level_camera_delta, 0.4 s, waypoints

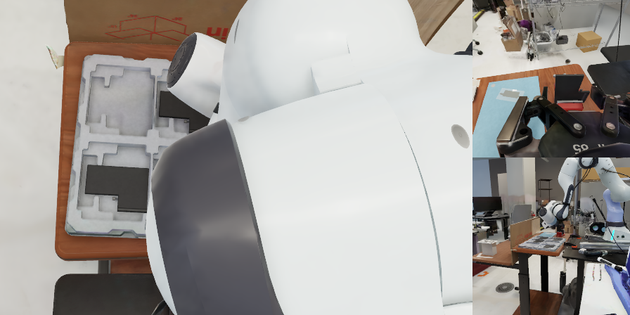R 328 771 339, 86 50 -11, -13 0 -99, 77. Camera 851, 15 91 40, 99 -16 0

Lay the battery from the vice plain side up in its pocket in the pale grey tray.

R502494500504499538501
